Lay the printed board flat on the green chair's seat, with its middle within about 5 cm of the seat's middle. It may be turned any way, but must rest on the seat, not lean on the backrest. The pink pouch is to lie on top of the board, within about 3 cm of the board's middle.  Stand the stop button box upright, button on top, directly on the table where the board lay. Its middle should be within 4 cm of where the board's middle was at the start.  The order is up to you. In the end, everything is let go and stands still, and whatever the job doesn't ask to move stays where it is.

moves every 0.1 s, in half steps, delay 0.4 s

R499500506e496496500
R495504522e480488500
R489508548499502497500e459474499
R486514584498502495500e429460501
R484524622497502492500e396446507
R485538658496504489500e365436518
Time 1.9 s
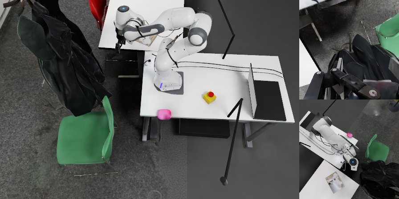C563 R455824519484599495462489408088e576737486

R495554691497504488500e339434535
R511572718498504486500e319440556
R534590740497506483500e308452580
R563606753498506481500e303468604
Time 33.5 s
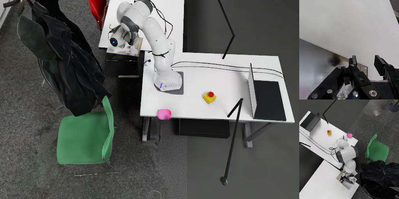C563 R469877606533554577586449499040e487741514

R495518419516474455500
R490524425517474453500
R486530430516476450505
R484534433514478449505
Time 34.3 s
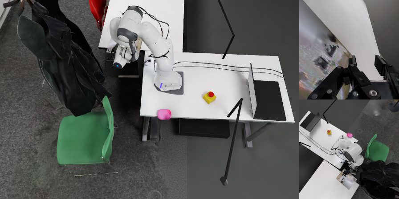C563 R470878585527527592562422505043e477746500

R460542449512480444500
R460544449514480445500
R455550449514480445500
R453554454513482447500
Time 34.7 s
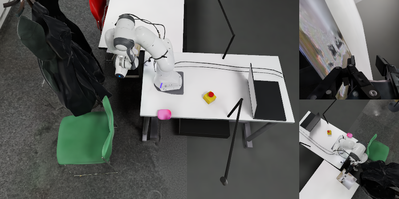C563 R465882575519516597542409507045e468755492

R464546468511488457500
R469546486510496469500
R476542500507502479500
R479540508506504483500
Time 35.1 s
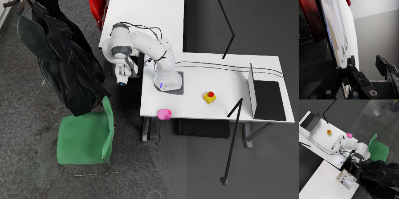C563 R458887567507507600519402505045e462764485

R481538509505506485500
R487534509504506486500
R491530509504506486500
R495528511501508487500
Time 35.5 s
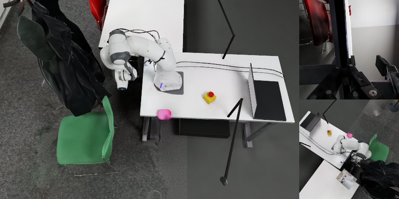C563 R451892564501503600508400502045e459772481

R496526509501508487500
R498526510501508487500
R498526510501508487500
R504522511501508487500
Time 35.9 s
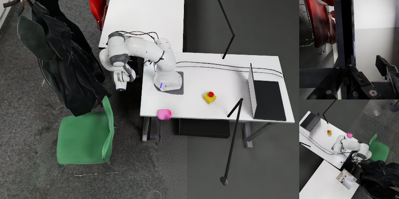C563 R448896564500502600506400502045e457777480

R508518510502508490500
R512514512502508490500
R513512510502508490500
R513510510502508490500
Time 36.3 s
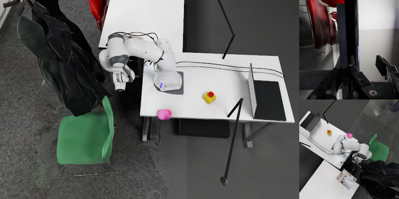C563 R445898564499501600505400501045e456779480

R513510510501508492500
R511508509501508492500
R507508508501506494500
R503506503
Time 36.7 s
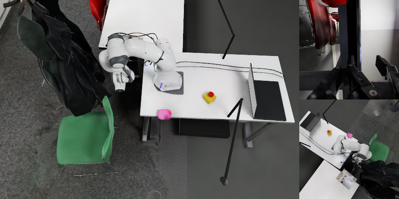C563 R445899564499501600504400501045e456780480

R500504500
hold
hold
hold
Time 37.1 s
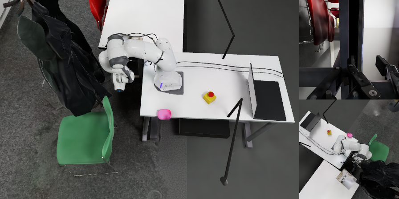C563 R447899565502499600500400499045e455782480

hold
hold
hold
hold
hold
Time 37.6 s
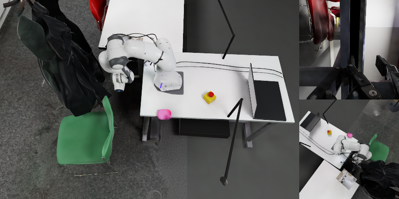C563 R447900566503500600500400500045e455782480

hold
hold
hold
hold
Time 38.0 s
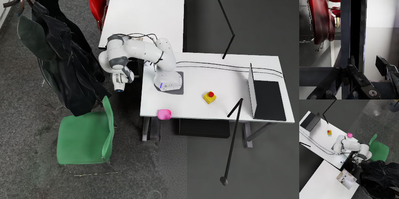C563 R446900565503500600500400500045e455782480

R504498515499500502495
R503498528499500502495
R502500534
R500500529
R497504525
R496506524
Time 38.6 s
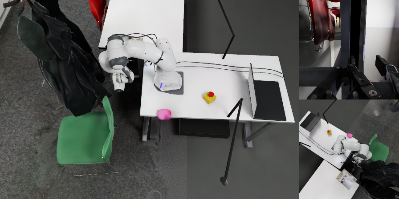C563 R447900566503500600500400500042e455782480

R495508526498494499500
R495510526498494499500
R496510529
R496512529
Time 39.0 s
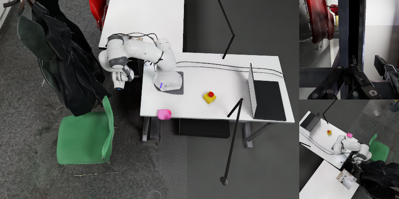C563 R448899570505500600500400500040e455782480

R496512524
R496512518
R496514514
R496514509497496501461
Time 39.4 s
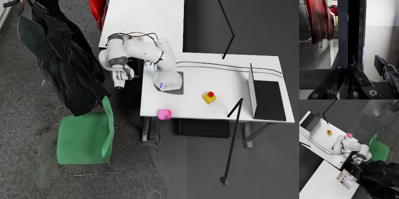C563 R447899572504500600500400500040e455782481

R494514508499494502461
R494512508499494502464
R497512507499496502473
R499510506499498502483
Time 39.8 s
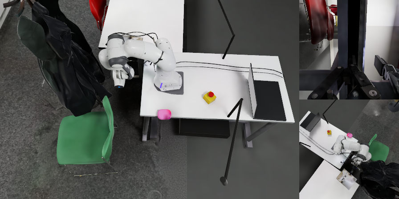C563 R448899574504500600499400500038e455782482

R499508502499500502492
R498504499
R495502496
R495502496
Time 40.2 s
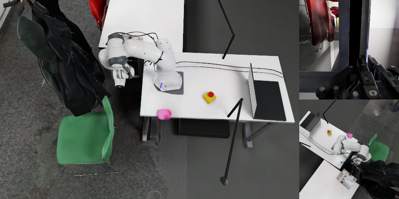C563 R447899575502500600499400500006e455782483

R497500497
hold
hold
hold
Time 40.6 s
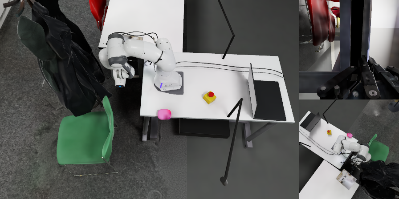C563 R447900575502501600499400501004e455782484

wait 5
R507452494501500503497
R513406491
R531378457502504519497
R548360423503504532497
R547386427501504527497
R550404419501504527497
R553418423501504527497
R558422425504506530497
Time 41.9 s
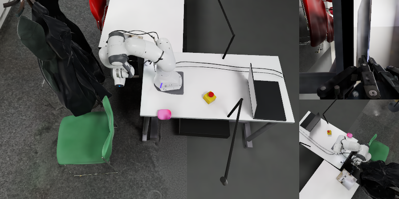C563 R447894573503500600505400500004e456777483

R549432441503506523497
R548432438504506524497
R549428436504506526497
R553424427504508530497
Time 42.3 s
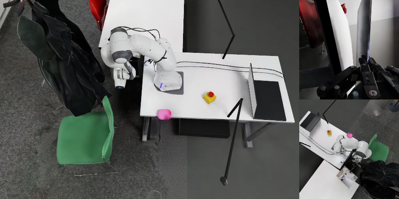C563 R452883562504501600520402500004e463765479

R544434441502506525497
R551422422503506532497
R558412406502510538497
R559400384501514547497
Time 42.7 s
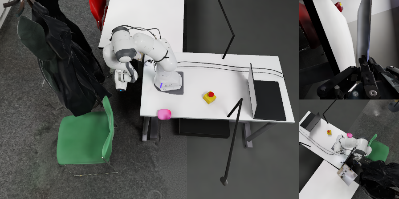C563 R457877553507501600532405498004e468759475

R554394371499516550497
R539402379497518545497
R530412395495520540497
R523422411492522536497
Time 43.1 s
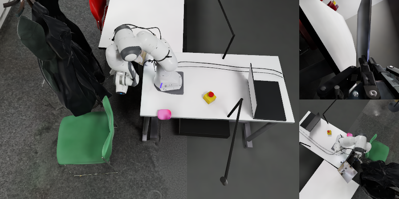C563 R462870541511501599547412495004e475751472

R518444442495518526497
R509450442494520524497
R503452435494522524497
R500450423493524525497
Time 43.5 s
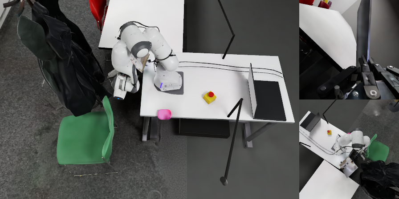C563 R466858523518505598565424492004e487742470

R490448410491526524497
R486446406488528525497
R483450411487528523497
R478452413487530523497
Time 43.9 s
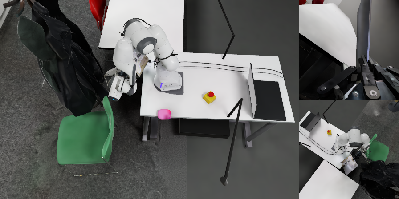C563 R466852514527511596573433487004e493737471

R476454412486532522497
R474458416486532520497
R470460416485532519497
R466460416483534519497
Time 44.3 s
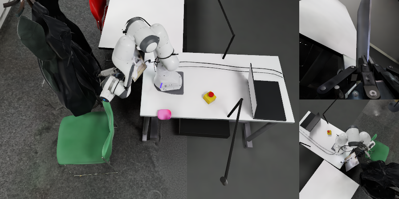C563 R463846502537519591578441481004e496735472

R467464423484532517497
R460466425484534517497
R456468423482536516497
R456474427483536512497
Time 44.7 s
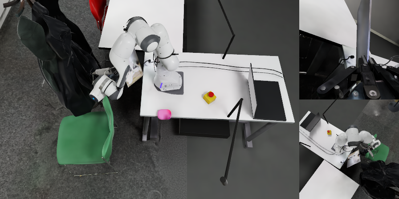C563 R458840490546530583581448474004e497735472

R451476425483536512497
R447478423483536512497
R450482427484534510497
R445482422484536510497
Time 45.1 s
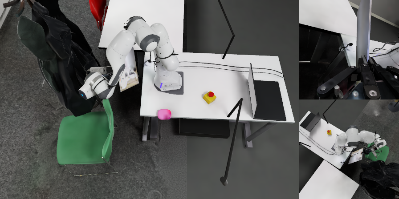C563 R452835479554542573581452467004e496735473

R442480419483536512497
R446482425484534510497
R443482422483534512497
R441484418483536512497
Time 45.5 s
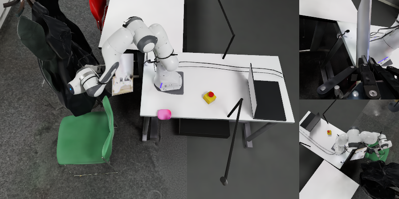C563 R445831470561553559579455459004e493736473

R446486425484534510497
R442488425484534510497
R439488422483536512497
R446492431486532511497
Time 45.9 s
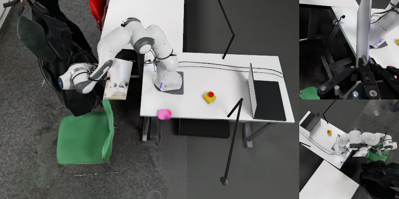C563 R437828460565562544575457450004e489739473

R441492427485536513497
R436496423486538516497
R443500432487534514497
R434506428486536516497
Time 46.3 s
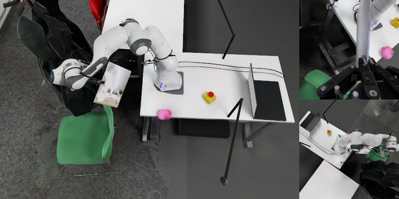C563 R429825450566570528570457442004e486741473

R429510424485538518497
R438512434488532517497
R434514433488536517497
R430516427487540518497
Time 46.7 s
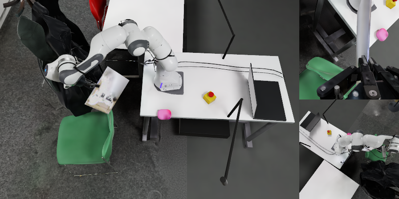C563 R422823442565575513562457434004e483743474

R442516439489534515497
R436520438490538517497
R431524434489542519497
R421530427488550521497
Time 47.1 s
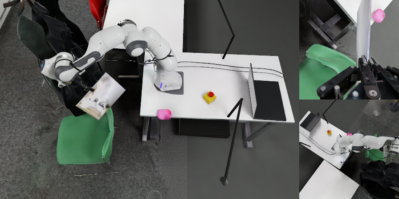C563 R414823433560580498554457428004e481745474

R421536427488552521497
R425546433488554521497
R427554438491556520497
R432562443494556519497
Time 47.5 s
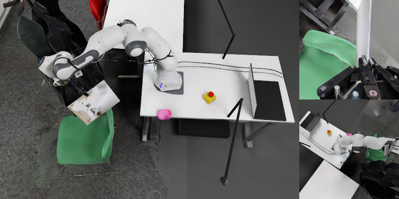C563 R405824425551585483544458421004e480745474

R434566446494556519497
R457552459496542514497
R460558462496538514497
R457564463496538514497
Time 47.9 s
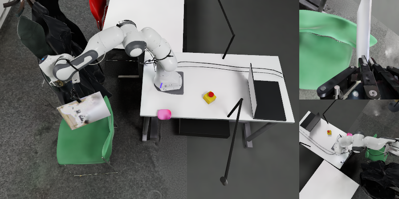C563 R393830416535588468528457414004e480746474

R457564465498538514497
R458576466499536513497
R461584465499534513497
R459590464499534513497
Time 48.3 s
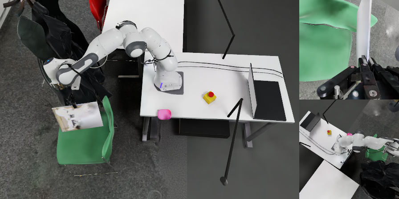C563 R385837409521589459512456411004e480746473

R469572473498526510497
R471576476499524508497
R473580477499522508497
R470590475498522510497
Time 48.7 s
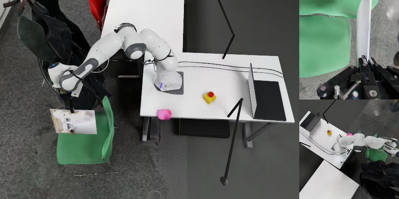C563 R379847405509589455501455411004e479748471

R477576478499518508497
R481582478501516507497
R482586481501514507497
R479592477501514507497
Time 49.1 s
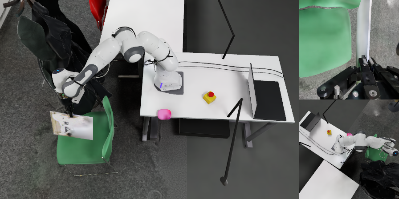C563 R375857401502589454493454412004e476752468

R482576481499510506497
R480582482499508506497
R480586482499506506497
R478596481501504507497
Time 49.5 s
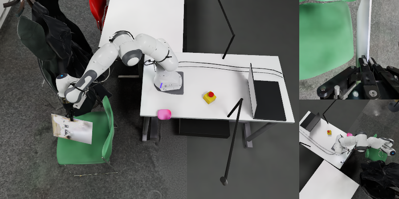C563 R373867399498588453488454412004e473756466

R481580485501502507497
R481586485499500508497
R480590486499500508497
R480598486499498508497
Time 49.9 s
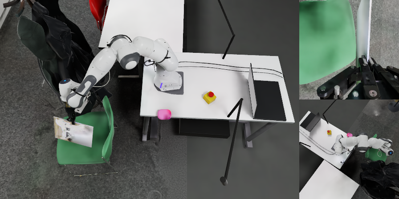C563 R372880397496588454484454413004e469763463

R481582489499498508497
R479586488499498508497
R480590486499498508497
R480596486500498509497
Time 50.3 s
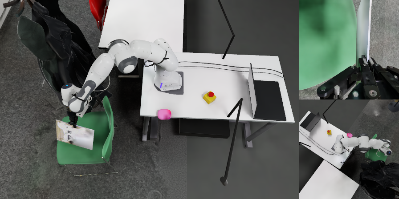C563 R372892396495589454483454413004e465771462

R482584487500498509497
R483580488500498509497
R483570488500498509497
R484560491500498509497
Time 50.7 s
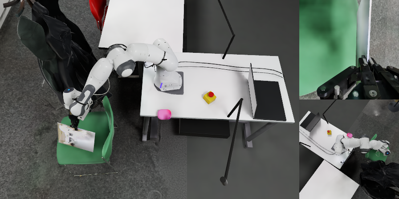C563 R371904395495588454483454413004e462779461

R486554492501498507497
R487548494501498507497
R487542494501498507497
R490538493501498507497
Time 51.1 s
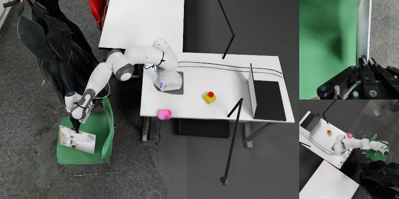C563 R370914393495588454483453413004e460788459

R492534494501496507497
R494534495501496507497
R495534496501496507497
R495530498503496508497
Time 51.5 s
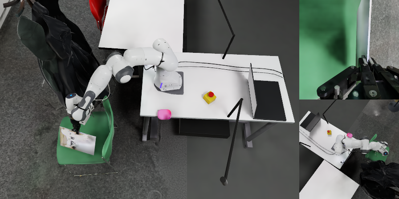C563 R369919393495588453482453413004e459793459

R496524498503496508497
R496518500503496508497
R496516498503496508497
R498514499503496508497
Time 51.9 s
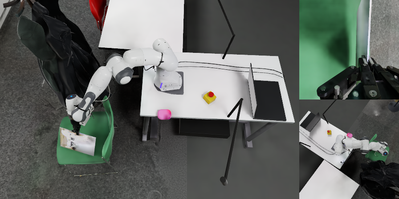C563 R369922392494588453482453414004e459796459

R498514499503496508497
R500514500502496505497
R503512499
R501506498
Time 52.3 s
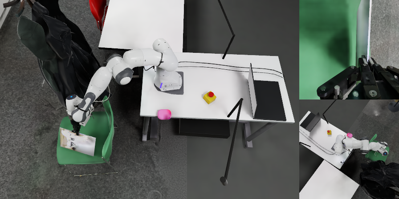C563 R368923392494588453482452414004e459798459

hold
hold
R497496501
hold
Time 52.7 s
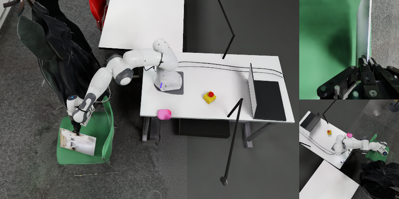C563 R368925392493588453485453413004e459799458

R500500504
R502500505
R503500503
hold
